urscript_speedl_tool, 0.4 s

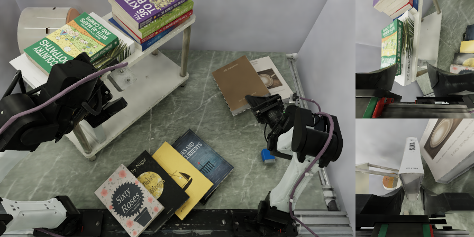R 306 874 608, -28 16 95, 43 90 -2, 40. L -186 553 412, 17 49 86, 61 63 -48, 85. Camera 957, 3 86 52, 100 -4 0

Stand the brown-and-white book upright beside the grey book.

speedl(in_tool([0.020, -0.085, -0.046, 0.05, -0.05, -0.18]), a=5) # right
rq_move(171) # right
speedl(in_tool([0.069, 0.054, 0.047, -0.34, 0.20, 0.26]), a=5) # left
rq_move(0) # left
